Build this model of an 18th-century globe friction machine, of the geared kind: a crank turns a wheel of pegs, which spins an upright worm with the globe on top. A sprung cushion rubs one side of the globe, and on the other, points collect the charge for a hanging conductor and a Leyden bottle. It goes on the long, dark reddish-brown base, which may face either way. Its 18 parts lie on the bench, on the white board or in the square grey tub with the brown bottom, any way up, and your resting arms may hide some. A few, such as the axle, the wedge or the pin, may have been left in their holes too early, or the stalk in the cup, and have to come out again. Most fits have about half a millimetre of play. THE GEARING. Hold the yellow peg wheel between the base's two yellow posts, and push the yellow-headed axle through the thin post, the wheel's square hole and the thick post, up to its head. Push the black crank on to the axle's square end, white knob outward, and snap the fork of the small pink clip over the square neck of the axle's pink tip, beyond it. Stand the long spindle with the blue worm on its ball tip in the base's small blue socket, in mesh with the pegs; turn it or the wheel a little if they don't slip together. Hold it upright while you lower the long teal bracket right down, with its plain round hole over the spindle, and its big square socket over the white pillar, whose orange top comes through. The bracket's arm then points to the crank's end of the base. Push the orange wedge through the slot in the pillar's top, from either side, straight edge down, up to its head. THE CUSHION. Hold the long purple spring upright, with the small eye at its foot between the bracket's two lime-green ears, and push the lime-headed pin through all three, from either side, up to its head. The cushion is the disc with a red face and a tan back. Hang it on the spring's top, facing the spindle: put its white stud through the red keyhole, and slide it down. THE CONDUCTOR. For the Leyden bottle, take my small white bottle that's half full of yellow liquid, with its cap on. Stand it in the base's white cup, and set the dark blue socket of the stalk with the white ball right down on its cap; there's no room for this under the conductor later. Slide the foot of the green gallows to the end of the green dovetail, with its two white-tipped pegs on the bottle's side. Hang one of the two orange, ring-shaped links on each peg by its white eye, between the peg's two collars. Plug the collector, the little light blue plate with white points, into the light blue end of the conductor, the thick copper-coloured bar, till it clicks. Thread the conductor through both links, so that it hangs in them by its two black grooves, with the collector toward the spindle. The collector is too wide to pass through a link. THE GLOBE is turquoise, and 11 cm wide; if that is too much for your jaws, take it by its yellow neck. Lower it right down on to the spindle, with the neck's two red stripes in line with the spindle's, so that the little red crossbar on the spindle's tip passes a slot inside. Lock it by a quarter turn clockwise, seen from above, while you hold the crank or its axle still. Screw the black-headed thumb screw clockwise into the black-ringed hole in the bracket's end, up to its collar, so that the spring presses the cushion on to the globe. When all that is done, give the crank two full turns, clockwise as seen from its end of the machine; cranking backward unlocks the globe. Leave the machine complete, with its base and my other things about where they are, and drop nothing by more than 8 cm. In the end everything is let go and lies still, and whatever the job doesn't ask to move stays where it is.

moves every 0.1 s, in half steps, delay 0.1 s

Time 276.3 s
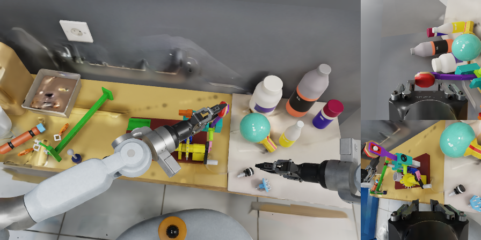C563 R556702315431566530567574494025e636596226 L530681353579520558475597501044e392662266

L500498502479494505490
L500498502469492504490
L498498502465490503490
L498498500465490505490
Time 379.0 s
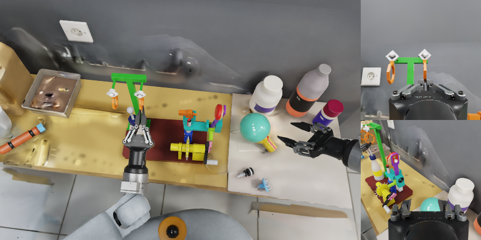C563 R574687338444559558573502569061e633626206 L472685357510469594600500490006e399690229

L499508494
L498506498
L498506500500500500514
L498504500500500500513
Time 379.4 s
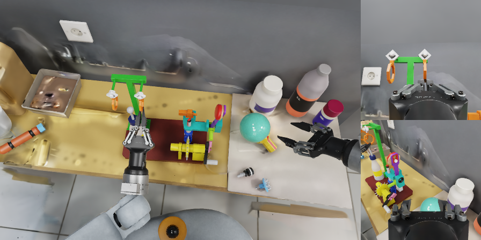C563 R574687338444559558573502569061e633626206 L472685356509468594600500490007e399690228

L500504500500500500510
hold
hold
hold
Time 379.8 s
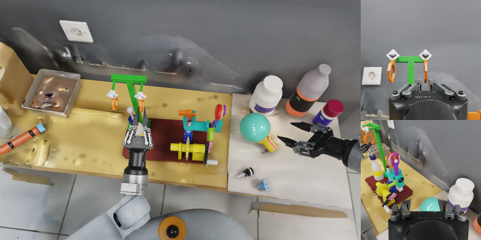C563 R574687338444559558573502569061e633626206 L472686356509468594600500490017e399690228

hold
R507496493502494498500 L499504490
R512492484505488495500 L499508480
R521496481507482491500 L497514465
R519502478508478487500 L496516457
R519518476508474485500 L483522461e492496458
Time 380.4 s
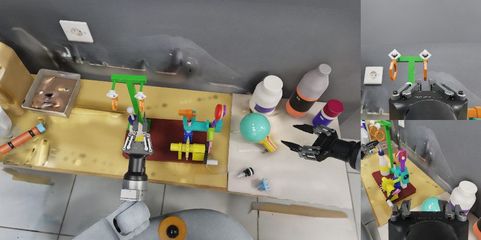C563 R576686334440560554564496576061e633625205 L472687352509468594600500490017e398689225

R514528474510470485500 L470526472e488492458
R512544473508472485500e505508511 L447532489493504505500
R508552471508472485500e504512513 L437536501489508509500
R500528486505482495500 L455514504493504507500
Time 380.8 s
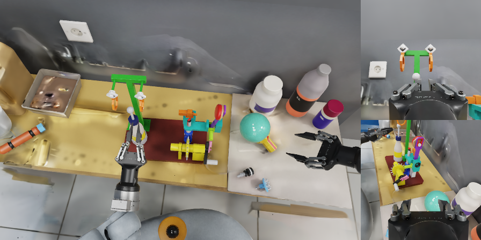C563 R579693328437563545545483588061e633624206 L465694347512472595599501487017e393686219

R502526488503486494500 L460510509491508509532
R502534482507480491500 L450520511484516510532e453446477
R501538478505480491500 L438520514486512512522e455446476
R503540478505482491500 L440518514486510512506
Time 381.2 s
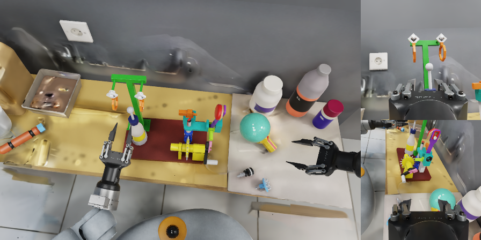C563 R580700325435565539532477592061e634625208 L455699348522482596598506479046e384676216

R503538478505480491500 L439522516484512512500
R505540478505480491500 L429522518484512514500
R502524488503488496500e503508508 L456512512491506509500e486474486
R502524486503488496500e501510506 L454510512493506509500e490480484
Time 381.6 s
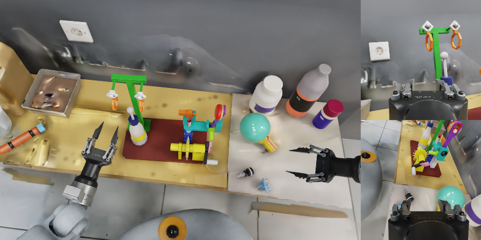C563 R581707321435568533518471594061e635625210 L444704351531495595595510470048e377665214

R502530484505482491500 L446522513486510510500
R503538480505480491500 L419524519486508514500
R500522488505488497500 L450508513493506509500
R502522488503488494500 L450510511493506509500
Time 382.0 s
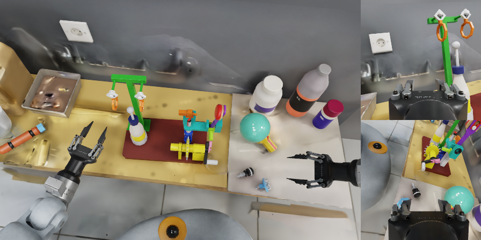C563 R581713317435571528505467594061e636626212 L434708353537505593592513463048e374659212

R502530484505482491500 L442518512488510511500
R500534482507480491500 L419522517486508514500
R500520488505488497500 L446508513493504509500e497492495
R497520492503488496500 L448506511493504509500e499494496
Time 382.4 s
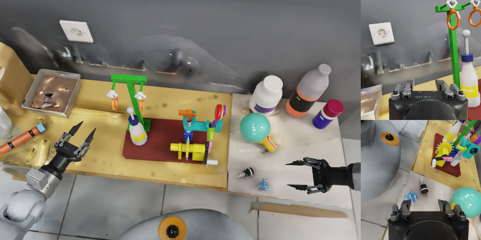C563 R582719314436573523492464593061e636626214 L423712355543516589588516455048e372655213

R497528490505482491500 L440518508486508510500
R496534485507480491500e502512512 L419516513486508514500
R495520491505488497500e499512504 L442504512492504511500
R492516497505490497500 L444504508493502509500
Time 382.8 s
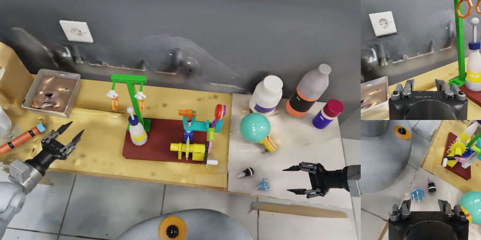C563 R582725311438576519480461590061e637627217 L412716356546527585584518448048e371653213

R490522497505484493500 L439512502488508511500
R487526494505482493500 L417514505488506514500
R490514499505490497500 L441506506492502511500
R490512499502492498500 L445504504493504509500
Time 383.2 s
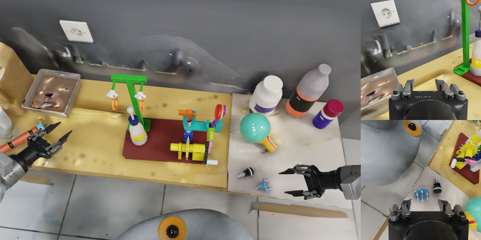C563 R581729310440579515469460586061e638628219 L401719356548537580580520443048e370651216

R488514500503490496500 L439510500488508511500
R486516502503488494500 L417512501486504514500
R490510503503492496500 L449504503493502509500
R492502501 L451504501493504509500e504510513
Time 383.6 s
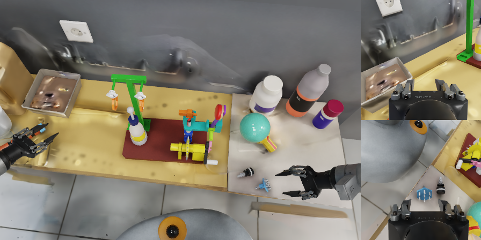C563 R580732310442580513462459583061e638628222 L389721356548547574575521438048e370650219

R494498499 L442514494488508512500e505512519
R494498501 L419506499488504512500
R496498501 L445500501493500507500
R496498501 L449502501493500509500
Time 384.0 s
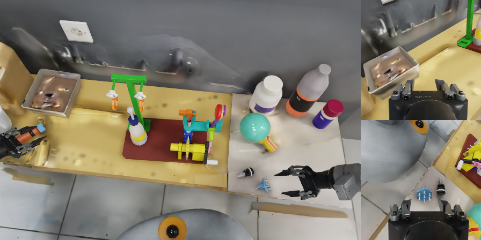C563 R580732310442580513462459583061e638628223 L378724354548556568570522432048e371652223

L441514492486506512500
L424508494486504514500
L448502499493500509500
L452506497493502509500
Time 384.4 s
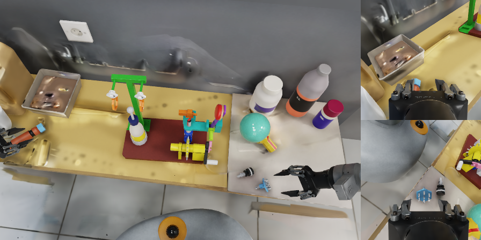C563 R579732310442580513462459583061e638628223 L367726352545565561566522428048e371651229

L447518493486506512500
L438512495486502514500
L452504497490500511500
L464508499491502509500
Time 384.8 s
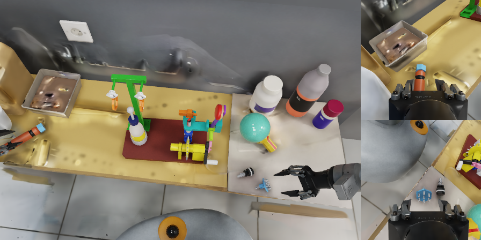C563 R579732310442580513462459583061e638628223 L357729351540574554562521425048e372650236

L470512500491502509500
L473510502491500509500
L478508499493500507500
L484506502495502505500
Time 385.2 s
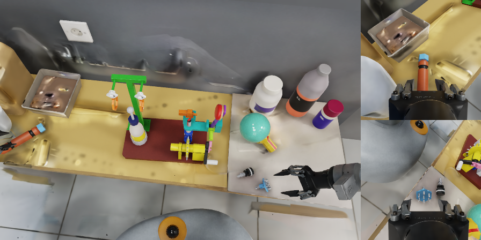C563 R579732310442580513462459583061e638628223 L351732350536580548560519423048e373649241

L488504498495502505500
L494504503495500503500
L497506504495500505500
L499508504493500505500
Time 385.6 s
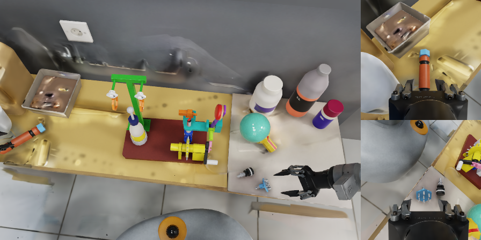C563 R579732310442580513462459583061e638628223 L348733350533583545559519421048e374649245

Re501490504 L499506504495502505500
Re501490504 L499506506495500505500
R503502496 L498506502
L501500504
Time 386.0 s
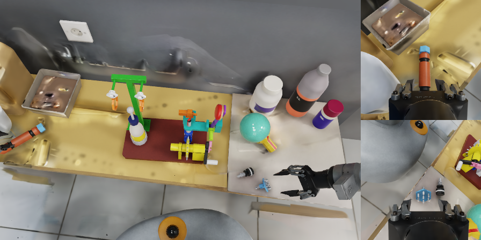C563 R579732310442580513462459583061e639627224 L348735351530586541558518421048e375649246

hold
hold
hold
hold
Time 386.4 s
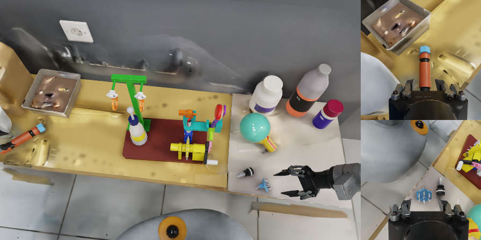C563 R579732310442580513462459583061e639627224 L348735351530586541558518421048e375649247

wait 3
R492512503 L505510505502502502500
R481524505502498502500 L511522512504502503500
R477530503 L516530514506502503500
R482530501 L516528514505500505500
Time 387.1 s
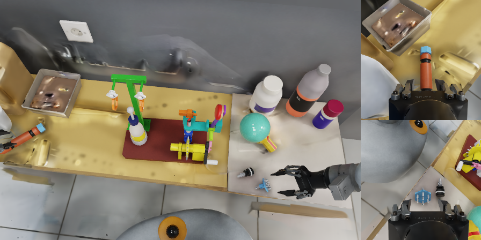C563 R576735311441580513462458582061e639627226 L349737353529586543557521421048e375650247

R488520500 L509518505
R490516501 L510514503
R492516503 L503516506
R490516503 L507520507
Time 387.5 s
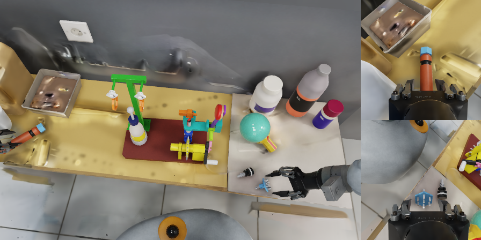C563 R574739311441579513461458582061e640627231 L351741355527585545557523421048e376651247

R496510501 L503512505
R496508499 L500510502
R496510501 L500510502
R496510501e503492523 L503510505
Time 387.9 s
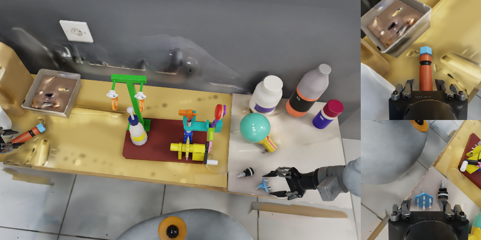C563 R572741312441579513461458582061e640627233 L352743356527585544557523421048e377652249

R496510501e503492523 L503510505
R498512500 L503510505
R498512500 L501510504
R500508498500498500460 L500506502500500500460
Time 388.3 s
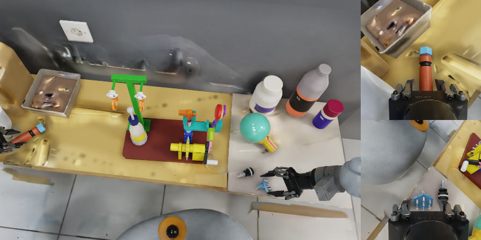C563 R571742312441579513461458582061e640625237 L352745357527585544557523421048e378653250

R502504500500498500460 L498502500500500500460
R502502500500500500460 L498498500500500500463
R502502500500500500460 L500500500500500500469
R502502500500500500460 L500500502500500500469
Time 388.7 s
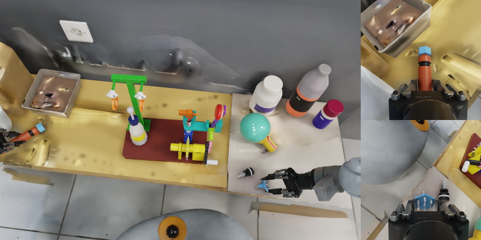C563 R570743312440579513461457581042e640625238 L352746357527586544557523421032e378654251

R502502500498500500460 L500498502500500500469
hold
hold
hold
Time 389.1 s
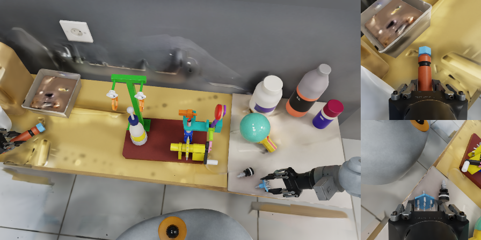C563 R570743312440579512461458582042e640625237 L352745357527586544557523421032e378653251

hold
R496480501506504503490 L508480499498506498490
R488458502513506506490 L515460496496510497490
R456440508518508513490 L533448493496512497490
R434434513520508515490 L555448483495514495490
R423444514518506515490 L569460483497512495490
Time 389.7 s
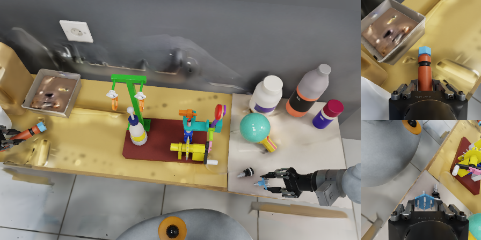C563 R567736313438575522467449579042e639627228 L357738355532586539552519416032e376650249

R423454514516502512490 L569468485496510497490
R424460510515500510490 L569476479496512497490
R451474505507500507490 L544484488498508498490
R449476505507500507490 L542488486498506498490
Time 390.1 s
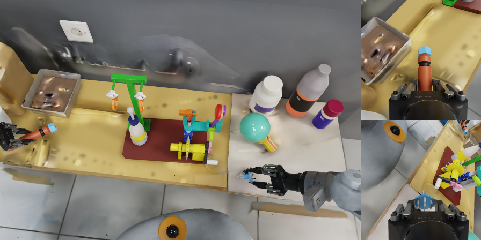C563 R553728316433567531473438574042e639629225 L371731352537587534545515412032e373648242

R438474514509500507490 L553484481496506497490
R420468511511498510490e507498537 L566480479496508497490
R449478507507498507490 L544486486498506498490
R447482501505498507490 L542488486498506498490
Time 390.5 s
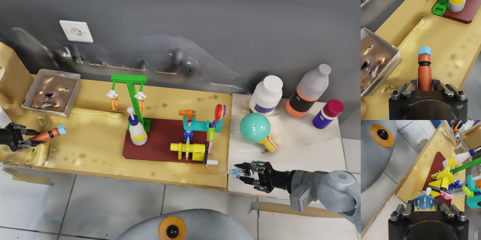C563 R543724319431563536476433570042e639629229 L380728349539587531543513410032e371646239

R436478511507498507490 L551482479496506497490
R420472511509496509490 L568478477497508495490
R449480507505496507490 L542486486498506498490
R449482503503496506490 L540486485498506498490
